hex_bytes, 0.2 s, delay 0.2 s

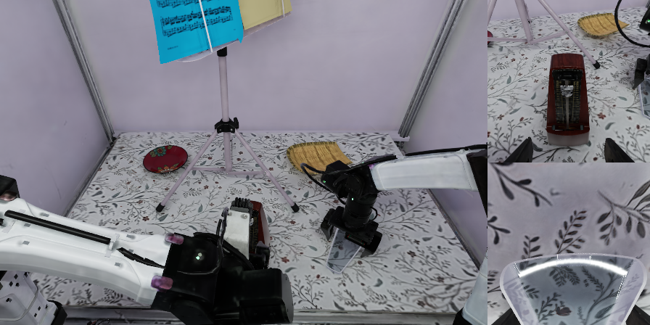R 256 639 421, 1 100 -3, 80 -2 -60, 83. L -7 466 310, 20 48 85, 97 -1 -23, 59. Camera 653, -1 65 76, 100 1 0

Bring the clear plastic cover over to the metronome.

80080080080080080021F80080080080080080055F
